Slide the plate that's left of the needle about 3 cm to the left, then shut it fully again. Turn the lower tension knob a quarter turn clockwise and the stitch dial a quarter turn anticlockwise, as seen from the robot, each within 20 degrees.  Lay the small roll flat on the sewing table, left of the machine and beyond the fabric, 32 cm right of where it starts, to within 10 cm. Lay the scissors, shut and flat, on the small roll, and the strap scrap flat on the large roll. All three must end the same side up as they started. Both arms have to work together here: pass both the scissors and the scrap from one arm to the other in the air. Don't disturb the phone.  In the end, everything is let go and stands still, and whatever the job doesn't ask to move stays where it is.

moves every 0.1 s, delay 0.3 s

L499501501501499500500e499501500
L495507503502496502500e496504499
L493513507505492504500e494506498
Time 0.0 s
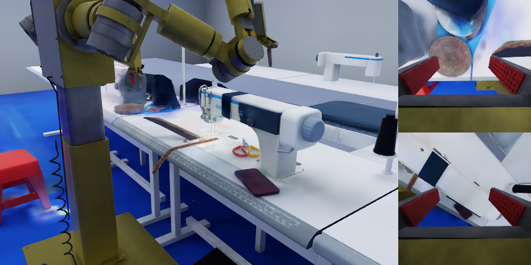C519 R550541531522597514594483469085e534522485 L421588696504600502557500418085e377561678

L491517510508489505500e491509496
L489520512511487505500e489511495
L488522513514485505500e486513493
L487521513516485504500e485514492
L488519513517486502500e484515491
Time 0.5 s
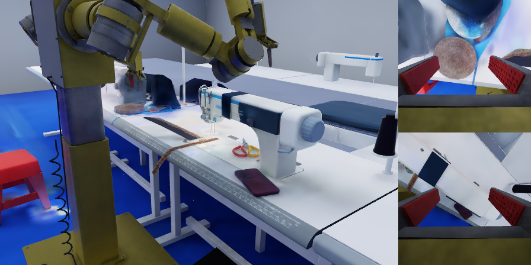C519 R550541531522597514593484469085e534522485 L420592699499599513567510426085e375563677

L490518511518487500500e483516490
L492515509519489498500e482516489
L494512505519491496500e481515488
L497510501518492494500e481515488
L499507497516495493500e482513488
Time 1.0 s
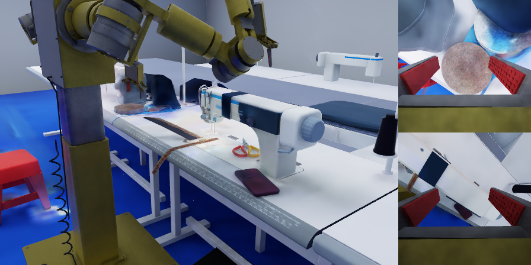C519 R550541531522597514593483469085e534522485 L416601707491590543584530455085e368570672

L501504493515497492500e482512488
L503503490513498491500e483511488
L503502489510499492500e485509490
L501501490507500493500e487507492
L500502491505500494500e489505494
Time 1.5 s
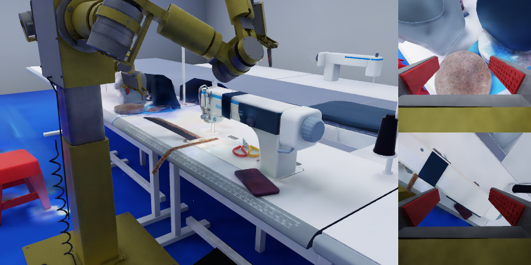C519 R550541531522597514593483469085e534522485 L418602707498573569593527475085e359577666

L499502494503500497500e493503497
L498503497e497501499
L497503499
L497503500
L497503499
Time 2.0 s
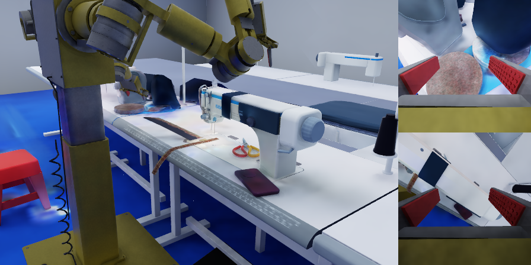C519 R550541531522597514593483469085e534522485 L420602703506564576595519477085e355580663

L497503499
L497503500
L498502500
hold
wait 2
L500501501e498501499
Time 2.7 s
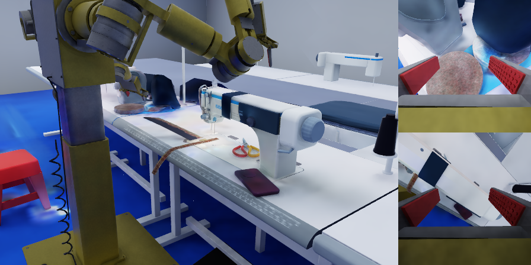C519 R550541531522597514593483469085e534522485 L419602703505564576595519477085e353580662

L502503503501500497500e491503496
L504506506503501493500e480506493
L504508509505502491500e470508489
L504507509507503490500e465507487
L504505508509505490500e459506484
L504501506510507490500e456504482
L505499501510509491500e453501481
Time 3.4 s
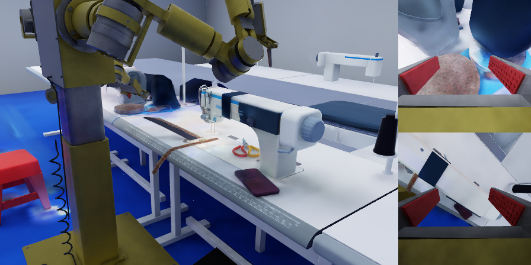C519 R550541531522597514593483469085e534522485 L422604706515559580596509475085e344582659

L505497494510512493500e453498481
L505496488510513494500e454495482
L505497482509514496500e458493484
L506499478508514498500e464491486
L504500477506512499500e471492488
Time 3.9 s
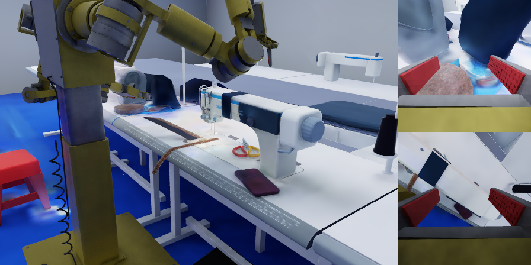C519 R550541531522597514593483469085e534522485 L427602706539538584591497459085e322583650

L502502481504509500500e479493491
L501502488502506501500e487495495
L500501496e495498498
hold
hold
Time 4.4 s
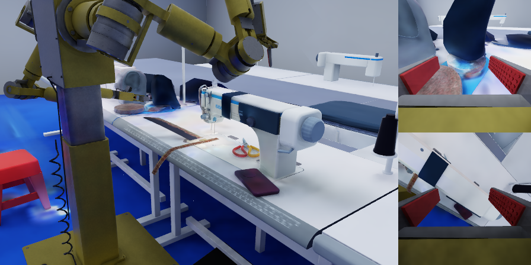C519 R550541531522597514593483469085e534522485 L430601695558527577580499440085e306580645

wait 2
L501500500500500500460
L501501501500500500460
L501501502500500500460
L502501502500500500478
L502501502
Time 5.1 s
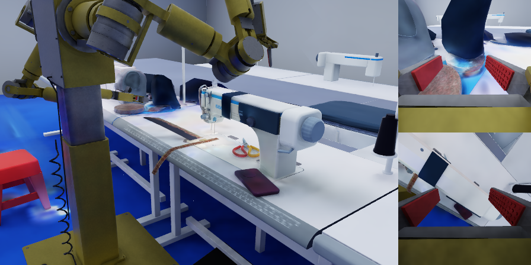C519 R550541531522597514593483469085e534522485 L430602695559527576579500439066e304579644

L501500502
L501500502
L502501502
L502501502e504500508
L502500501e504500508
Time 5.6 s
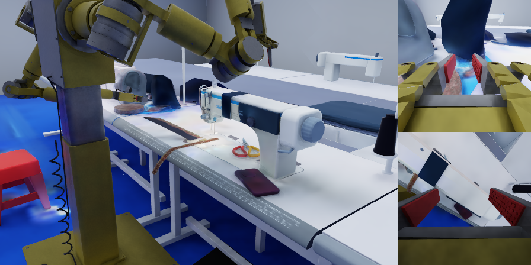C519 R550541531522597514593483469085e534522485 L430602696558527576579500439032e305579645

L503500501
L502501502
L501501502
L501501502
L502500502
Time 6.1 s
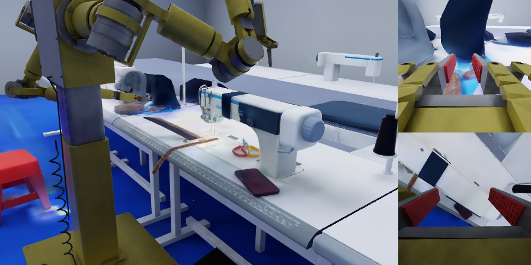C519 R550541531522597514593483469085e534522485 L431602697558527576579500439032e306580647

L502500502
L502501502
L502501502
L501501502e503500507
L501500502e503500508
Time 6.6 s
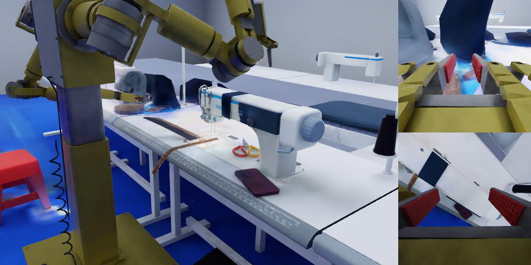C519 R550541531522597514593483469085e534522485 L432603698558527576579500439032e307580648

L502500501
L502501501
L502501502
L502500502
L501500502
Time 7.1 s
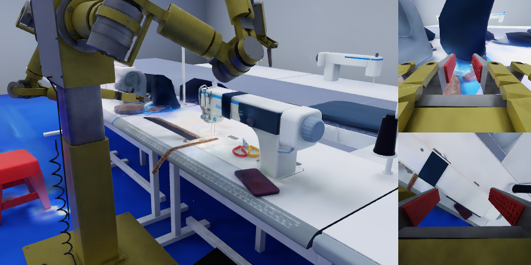C519 R550541531522597514593483469085e534522485 L432603699559527576579500439032e308580650

L501501502
L502501502
L502501501
L502501501e504500507
L502501502e504499508
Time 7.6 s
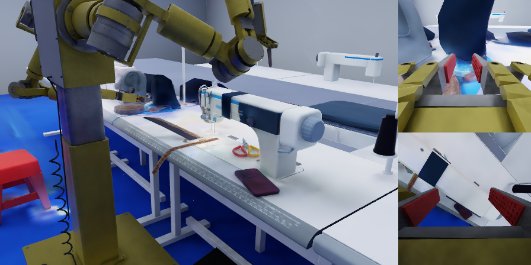C519 R550541531522597514593483469085e534522485 L433604699559527576579500439032e308580650

L502500502
L501500502
L502501502
L502501502
L501501502
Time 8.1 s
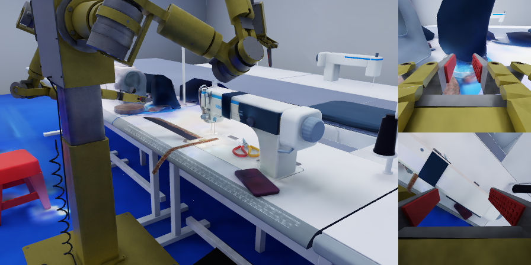C519 R550541531522597514593483469085e534522485 L434604700559527576579500439032e309579653

L501501502
L502501501
L502500501
L502500502
L502501502e504499507
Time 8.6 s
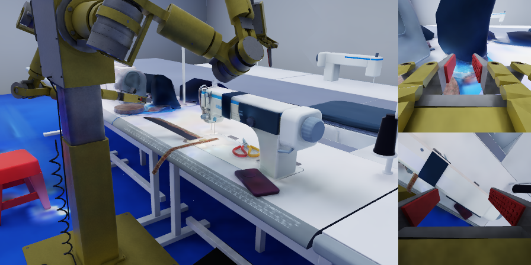C519 R550541531522597514593483469085e534522485 L435605701559527576579500439032e310579653

L502501502e504499507
hold
L501500501
L501501501
L501501501
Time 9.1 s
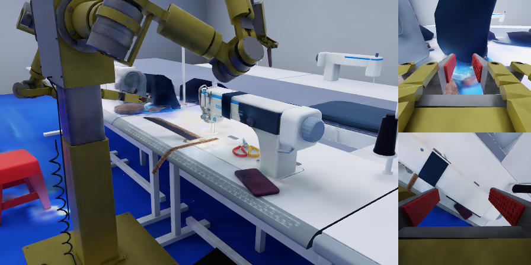C519 R550541531522597514593483469085e534522485 L436605702559527576579500439032e311579655

L501501502
L502501502
L502502501
L501501502
L501501502
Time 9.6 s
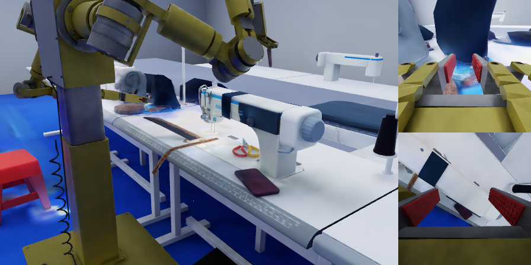C519 R550541531522597514593483469085e534522485 L436605703559527576579500439032e312579655

L502501502
L502501502
L502501502
L501501501e504499506
L501501501e504499506
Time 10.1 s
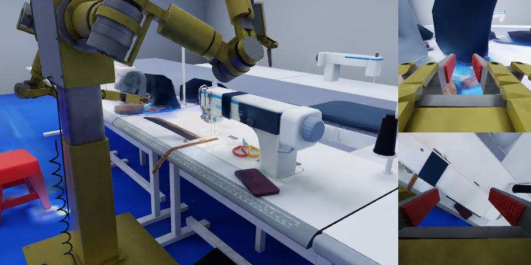C519 R550541531522597514593483469085e534522485 L437606703559527576579500439032e312579656

L502501502
L502501502
L501501501
L501502501
L501502500
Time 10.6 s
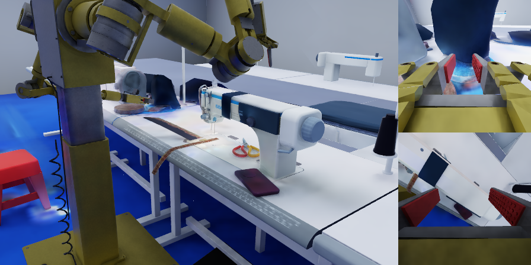C519 R550541531522597514593483469085e534522485 L437607704558527576579500439032e313579658

L500502500
L500502500
L500502500
L500503500
L501503500
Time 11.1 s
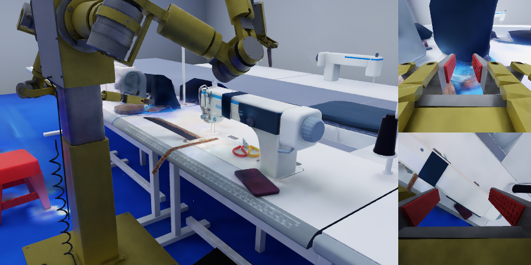C519 R550541531522597514593483469085e534522485 L438608705559528576579500439032e313579658

L501502500
L500502500
L500502500
L500502500
L500502500
